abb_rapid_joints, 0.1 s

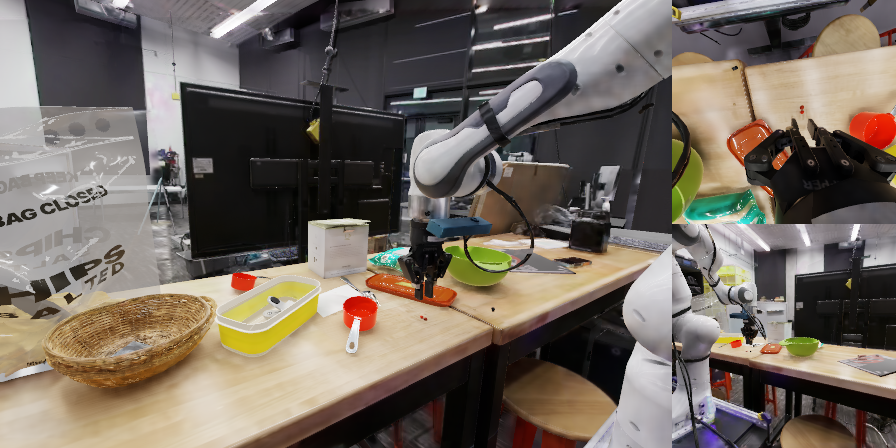R joints -3 -23 8 -150 5 126 11, 390 33 56, -4 1 -100, 19 98 0, 25. Camera -25 579 323, 80 -58 -18, -58 -81 3
MoveAbsJ [-3.2,-22.5,7.6,-149.7,5.5,125.8,10.6], vmax, fine, tool0;
g_MoveTo 25.0;

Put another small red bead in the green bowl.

MoveAbsJ [-2.8,-24.1,8.6,-153.0,5.9,129.8,12.4], vmax, fine, tool0;
g_MoveTo 25.2;
